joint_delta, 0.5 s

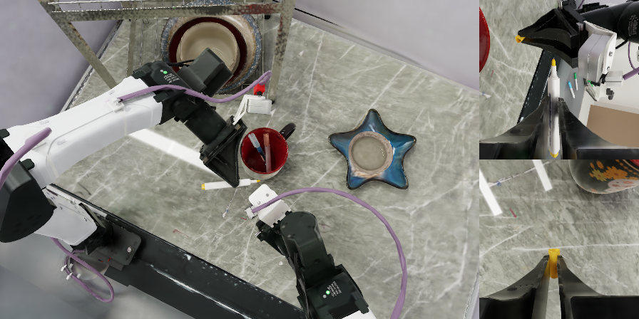R joints 48 76 38 -10 -6 -20, 208 -57 91, 37 58 -73, 91 -37 17, 11. L joints -21 100 76 -53 66 5, 238 52 199, -25 -89 -39, -41 -27 87, 11. Camera 153 -3 777, 20 11 -97, 43 -90 -1

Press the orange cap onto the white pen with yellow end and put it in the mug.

R411514653357311159489 L500500500500500500489
